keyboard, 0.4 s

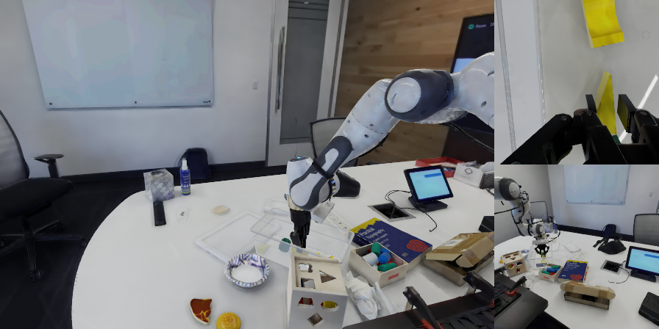R 220 640 858, 11 99 -7, -55 0 -84, 29. Camera 681, 1 35 94, 100 -3 0

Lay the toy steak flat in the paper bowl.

> a25 r77 s15 e3 j1 z4
